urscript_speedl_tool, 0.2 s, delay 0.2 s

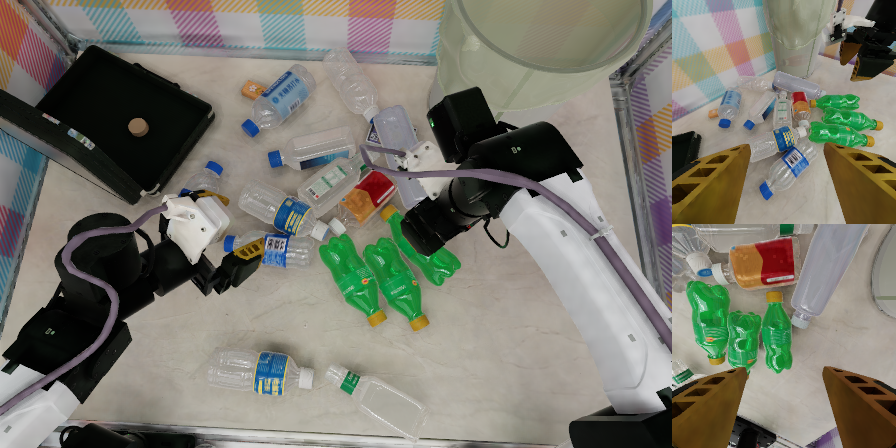R 153 601 197, -5 99 10, 78 -3 63, 75. L -130 555 174, 65 44 62, 68 2 -74, 71. Camera 753, 0 95 30, 100 0 0

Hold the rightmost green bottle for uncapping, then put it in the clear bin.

speedl(in_tool([-0.008, -0.001, 0.004, 0.01, 0.01, 0.01]), a=5) # right
rq_move(53) # right
speedl(in_tool([0.001, 0.019, -0.009, -0.06, 0.07, 0.10]), a=5) # left
rq_move(58) # left
